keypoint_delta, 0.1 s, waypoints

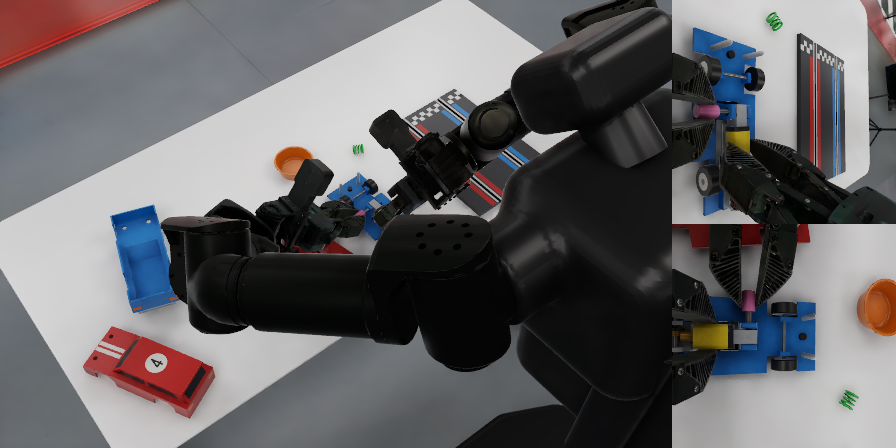R 85 1138 924, -28 90 33, 75 -1 66, 24. L 26 1142 927, 61 55 57, 66 4 -75, 13. Camera 1170, -1 78 62, 100 1 0

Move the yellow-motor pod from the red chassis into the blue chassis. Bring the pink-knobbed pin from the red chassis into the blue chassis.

R501500499506500509488500493 L508500506491499511508500490
